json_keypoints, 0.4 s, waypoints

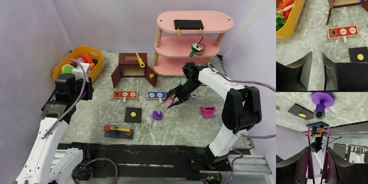R 261 -111 132, -17 52 -84, -78 -59 -21, 36. L 271 277 233, 86 -13 -50, -15 -99 1, 18. Camera -144 44 846, 55 1 -83, 2 -100 1
{"right": {"points": [281.5, -173.8, 232.5, 282.9, -94.8, 137.9, 239.2, -127.5, 126.5]}, "left": {"points": [168.2, 292.5, 293.1, 268.0, 257.7, 233.2, 273.7, 295.6, 232.9]}}

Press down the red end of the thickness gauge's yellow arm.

{"right": {"points": [283.9, -166.1, 208.0, 284.2, -86.0, 114.7, 241.9, -116.7, 103.6]}, "left": {"points": [168.4, 292.5, 293.4, 268.2, 257.9, 233.5, 273.9, 295.5, 233.2]}}
